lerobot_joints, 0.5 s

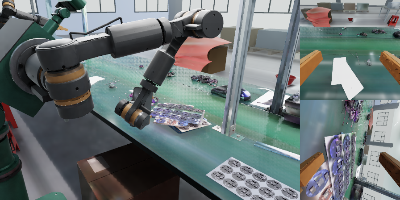R joints 55 74 86 133 -43 -94 -114, 384 -227 96, 80 47 -38, 32 20 93, 72. L joints -128 -5 13 -143 90 -91 132, 321 495 366, 93 -1 -36, 0 -100 1, 72. Camera -172 -891 479, 59 71 -38, 77 -64 0
{"right_j1.pos": 54.8, "right_j2.pos": 74.2, "right_j3.pos": 85.6, "right_j4.pos": 132.8, "right_j5.pos": -43.4, "right_j6.pos": -93.6, "right_j7.pos": -113.6, "right_grip.pos": 100, "left_j1.pos": -128.3, "left_j2.pos": -5.1, "left_j3.pos": 13.5, "left_j4.pos": -142.6, "left_j5.pos": 90.2, "left_j6.pos": -90.7, "left_j7.pos": 131.9, "left_grip.pos": 100}

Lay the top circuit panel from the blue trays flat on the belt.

{"right_j1.pos": 52.3, "right_j2.pos": 75.3, "right_j3.pos": 87.8, "right_j4.pos": 129.1, "right_j5.pos": -41.4, "right_j6.pos": -92.3, "right_j7.pos": -112.6, "right_grip.pos": 100, "left_j1.pos": -128.3, "left_j2.pos": -5.1, "left_j3.pos": 13.5, "left_j4.pos": -142.6, "left_j5.pos": 90.2, "left_j6.pos": -90.7, "left_j7.pos": 131.9, "left_grip.pos": 100}
